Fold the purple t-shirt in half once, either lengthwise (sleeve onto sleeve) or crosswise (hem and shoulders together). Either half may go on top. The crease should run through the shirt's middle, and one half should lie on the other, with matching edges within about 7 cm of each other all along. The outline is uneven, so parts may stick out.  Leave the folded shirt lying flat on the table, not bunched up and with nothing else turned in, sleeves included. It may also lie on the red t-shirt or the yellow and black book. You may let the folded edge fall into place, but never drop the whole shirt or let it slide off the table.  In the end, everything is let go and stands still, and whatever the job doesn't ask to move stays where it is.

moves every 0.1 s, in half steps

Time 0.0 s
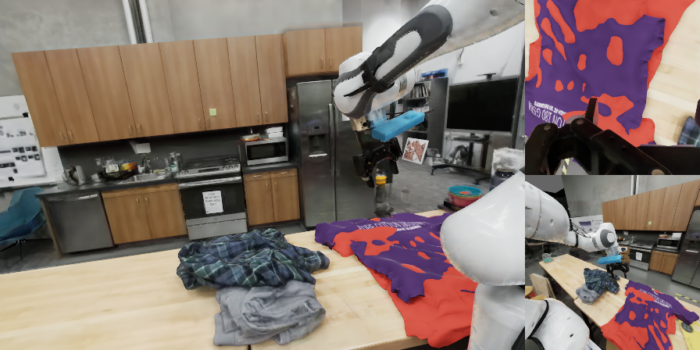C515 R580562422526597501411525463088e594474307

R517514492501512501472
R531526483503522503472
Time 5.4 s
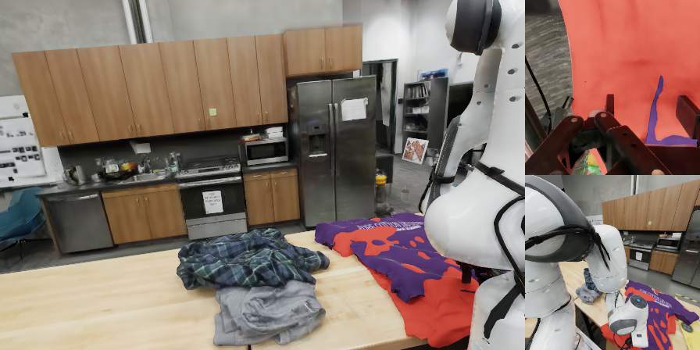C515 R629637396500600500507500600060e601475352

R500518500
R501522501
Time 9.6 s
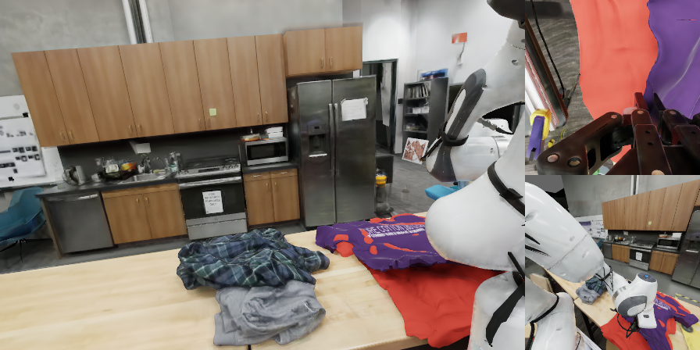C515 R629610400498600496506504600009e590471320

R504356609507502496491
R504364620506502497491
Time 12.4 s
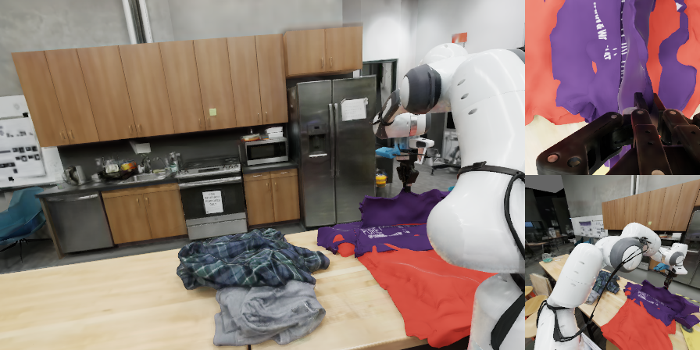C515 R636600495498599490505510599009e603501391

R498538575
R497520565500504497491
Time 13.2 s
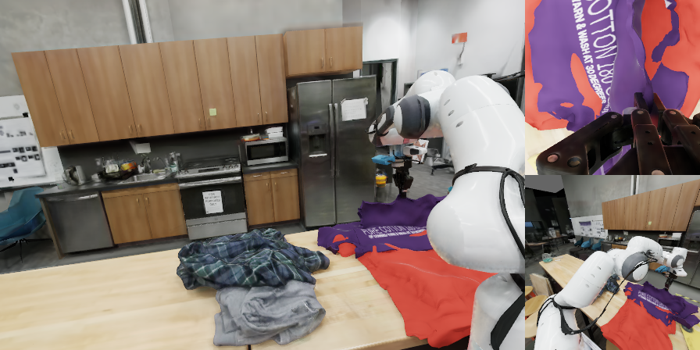C515 R637608503498599485505515599009e605515400

R496512535500504497491
R494512534
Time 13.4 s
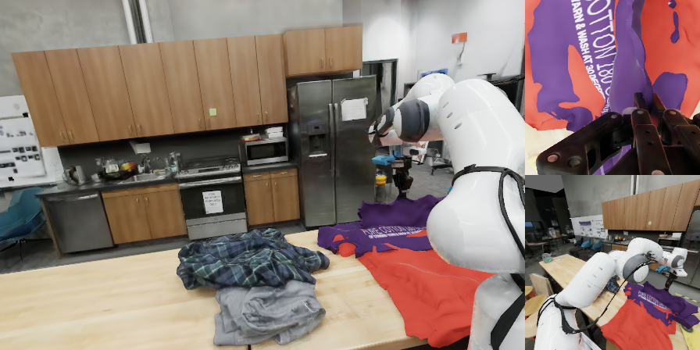C515 R637609503498599484505516599009e605517401

R493508533
R493506530503504497491
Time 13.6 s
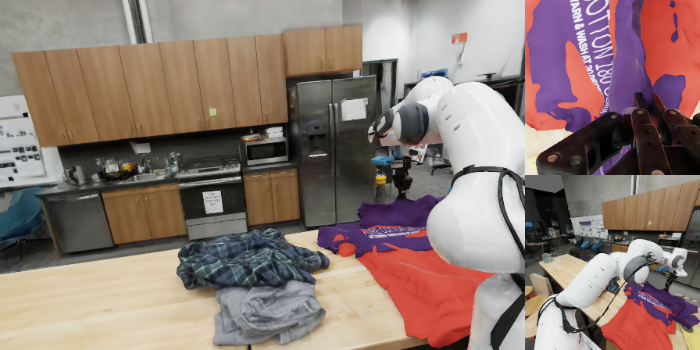C515 R637609504498599483505517598009e605519402

R493504527504504496491
R494502525506504497491
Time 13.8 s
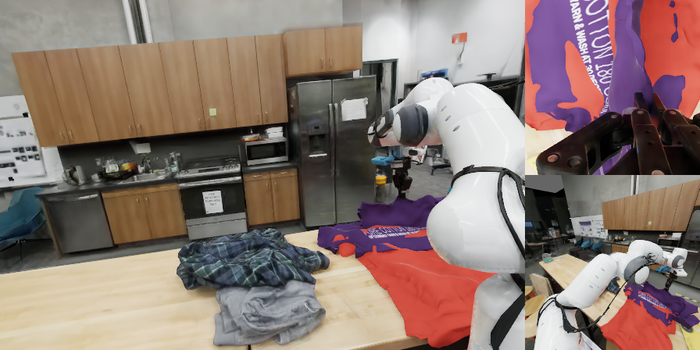C515 R637609504498599483505517598009e605519402

R494502525506504497491
R494502525506504497491
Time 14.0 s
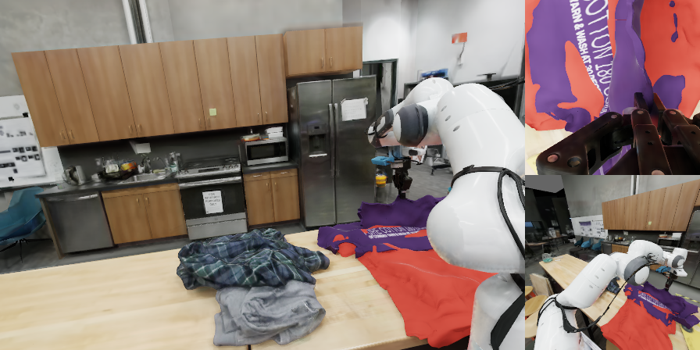C515 R637610504498599483505517598009e605520402

R494502525506504497491
R493502524506504497491
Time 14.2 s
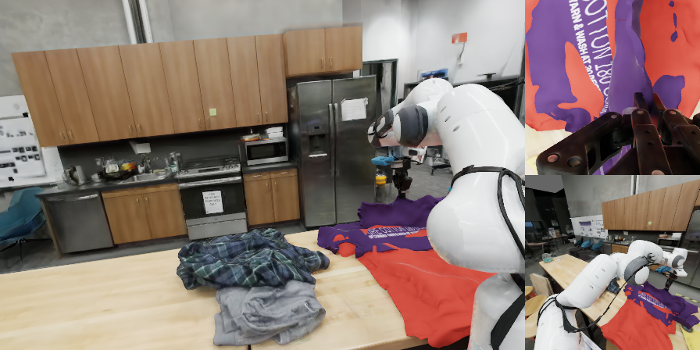C515 R637610504498599483505517598009e605520402

R493502524506504497491
R494500525506504497540
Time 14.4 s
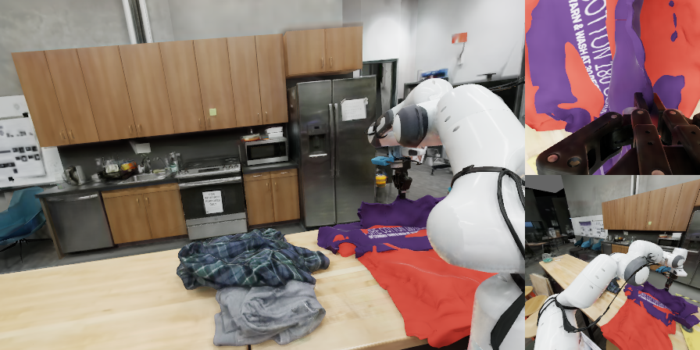C515 R637610504498599483505517598009e605520402

R494500528506502497540
R493496530508502497540
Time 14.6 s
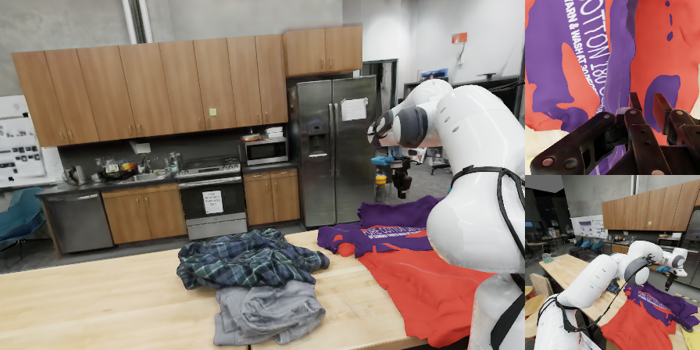C515 R637610505498599483505517598023e605521403

R494492528508502497540
R493468527514502497540
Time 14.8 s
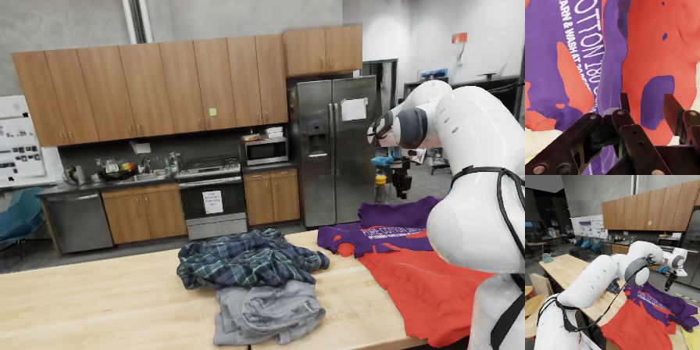C515 R637610506498599484505516599041e605521403

R493446527520504497540
R491410511523504497540
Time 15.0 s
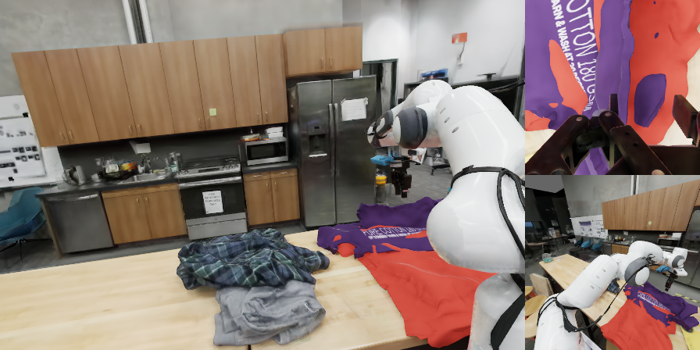C515 R638609508499599487505513599054e605521403

R489380491525502497534
R485356459521502499525
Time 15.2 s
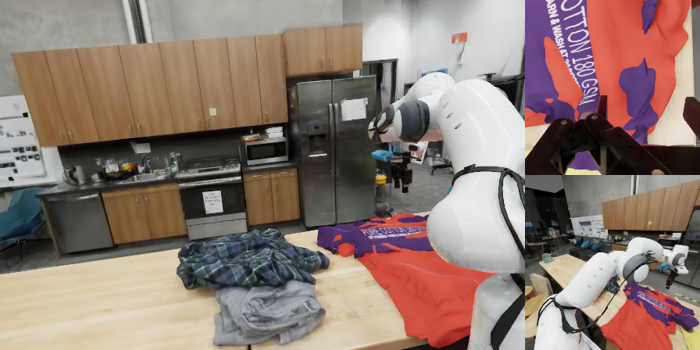C515 R638604509499600492506508599071e605517401

R479344433517502500517
R478382438511502500508
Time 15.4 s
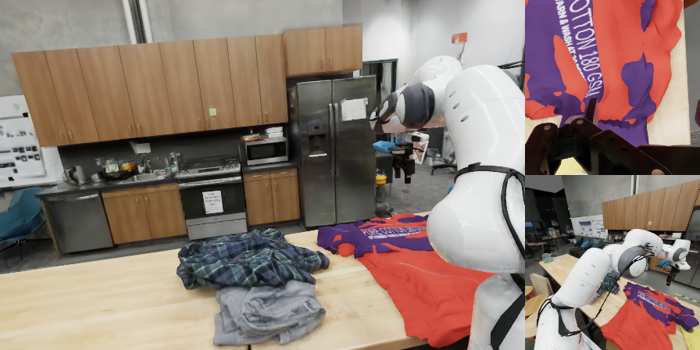C515 R639594507500600496507504600088e604508396

R480424452508500500500
R483466469
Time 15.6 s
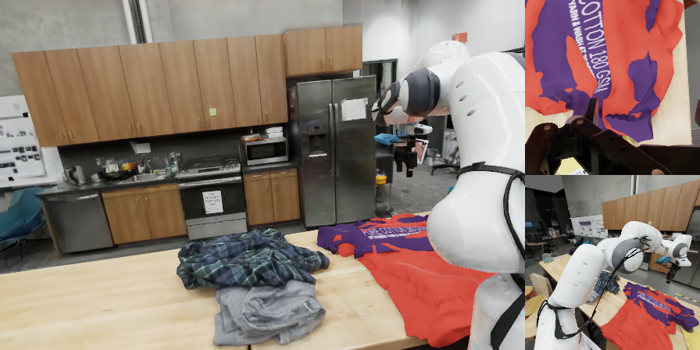C515 R638586503499600497508503600088e603501391

R484490484
R486496494
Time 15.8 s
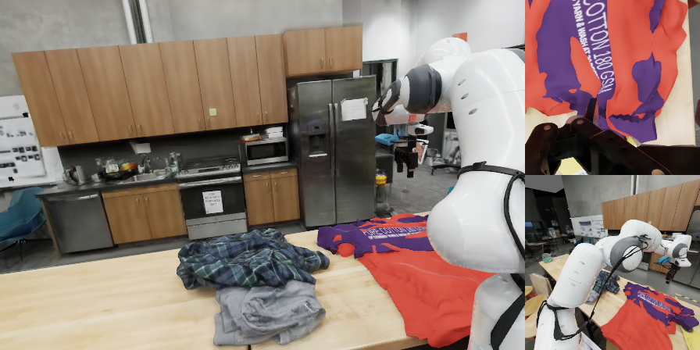C515 R637586501499600497508503600088e603499390

R487490499506498497500
R490484499
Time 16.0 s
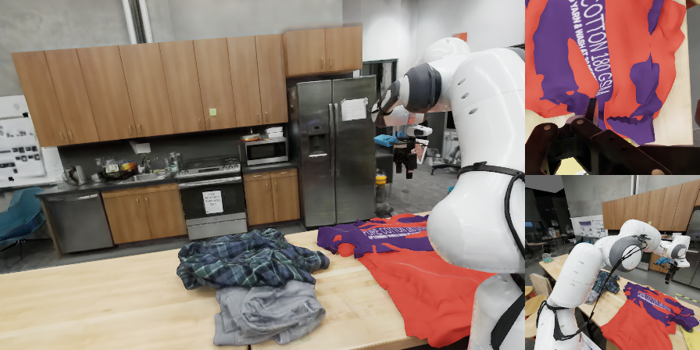C515 R636587502499600498507502600088e602499389

R496482496
R500486494
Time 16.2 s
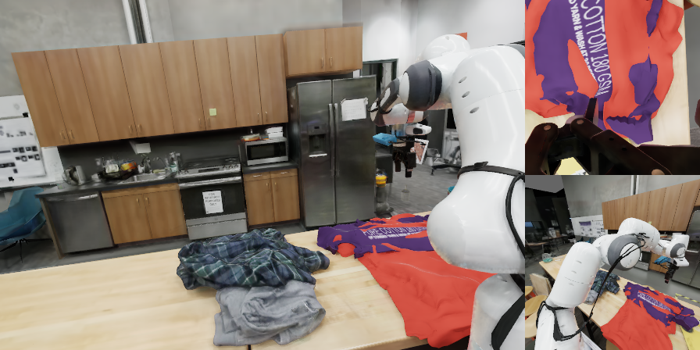C515 R636585501500600499507501600088e602497388

R503494497
hold
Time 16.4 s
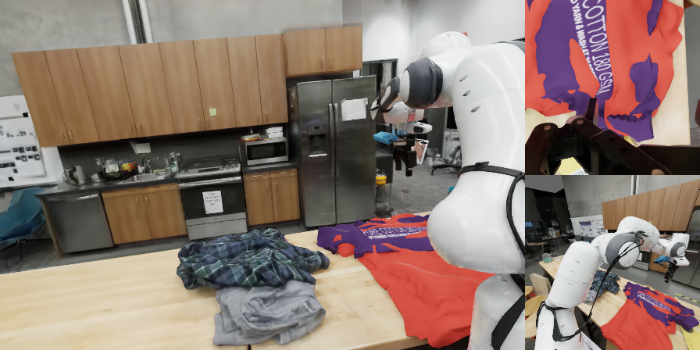C515 R636584501500600500507501600088e601497388

R503506503
R501506504
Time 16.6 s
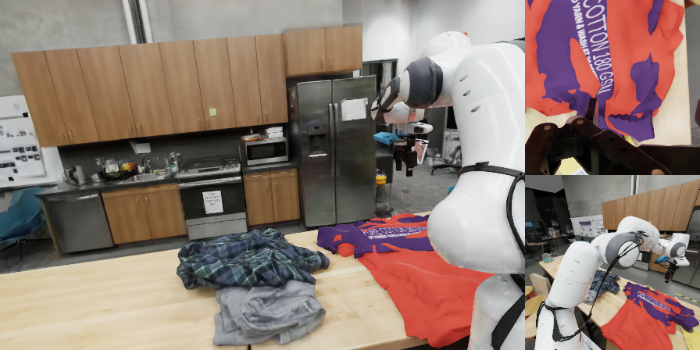C515 R636584500500600499507501600088e601496387

R500504506
R500504506
R501504507
R501504507
R503504506
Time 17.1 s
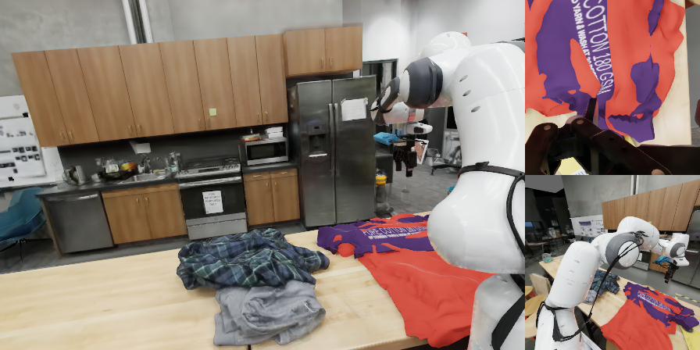C515 R636584500500600499507501600088e601496388

R503502506
R503500506
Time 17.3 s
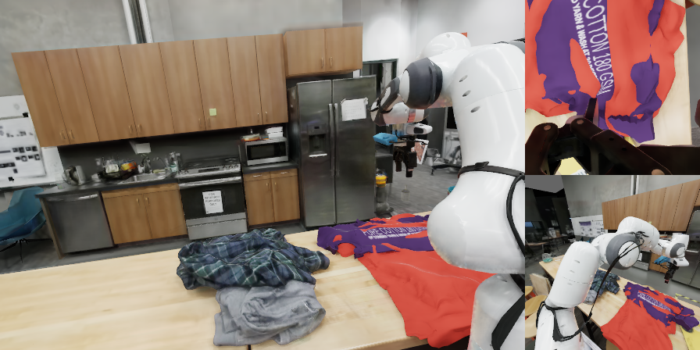C515 R636585501500600499507501600088e601497388

R503498506
R501498504
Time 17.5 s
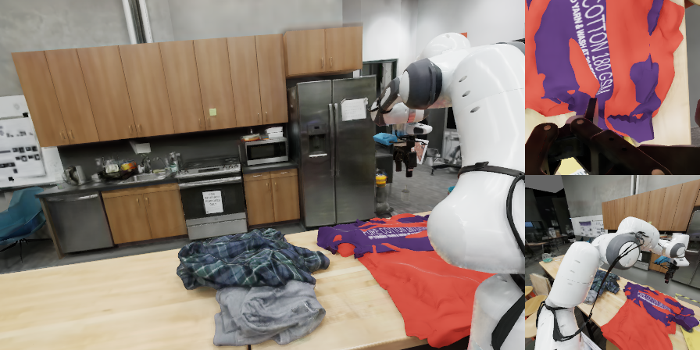C515 R636585501500600499507501600088e601497388

hold
hold
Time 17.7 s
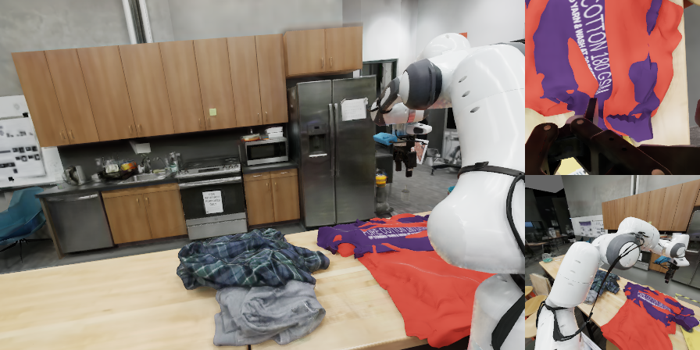C515 R636585501500600500507500600088e601497388

hold
hold
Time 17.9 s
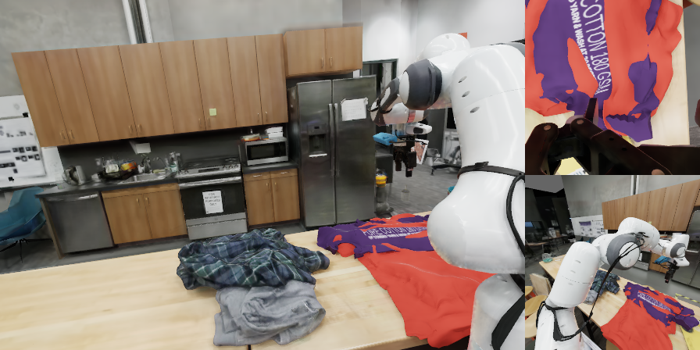C515 R636585502500600500507500600088e601497388

hold
hold
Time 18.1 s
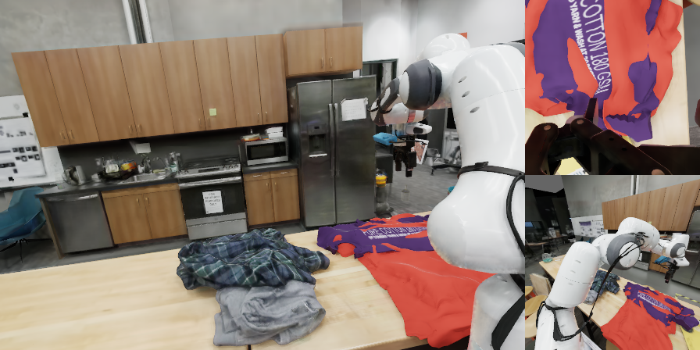C515 R636585502500600500507500600088e601497388

hold
hold
